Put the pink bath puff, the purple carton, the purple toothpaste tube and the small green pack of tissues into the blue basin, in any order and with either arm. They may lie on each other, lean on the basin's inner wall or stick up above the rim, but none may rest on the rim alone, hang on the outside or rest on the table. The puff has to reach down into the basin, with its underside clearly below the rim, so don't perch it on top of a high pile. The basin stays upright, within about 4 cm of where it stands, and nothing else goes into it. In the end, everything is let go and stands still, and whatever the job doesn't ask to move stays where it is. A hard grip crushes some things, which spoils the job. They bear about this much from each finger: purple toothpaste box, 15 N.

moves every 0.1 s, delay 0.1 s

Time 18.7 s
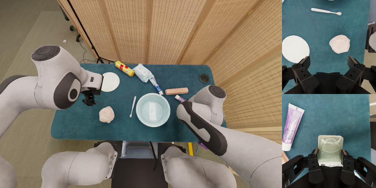C568 R567678284494600492471491405045e555545195 L433635301499600501494501400085e427551182

R454494502502507498490
R455494503503507498490
R456494503503507498490
R456494504504508498490
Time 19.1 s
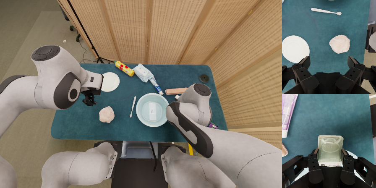C568 R552678286495600493466492406045e554544195 L433635301499600501494501400085e427551182

R456494504504508498490
R456494504503508498490
R456494503503507498490
R456496503503507498490
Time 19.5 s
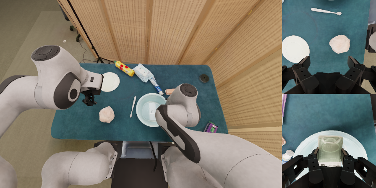C568 R538677288495600497460495409045e553544195 L433635301499600501494501400085e427551182

R455498503502507498490
R457504502502507498490
R458509501501507498490
R465519501501507498490
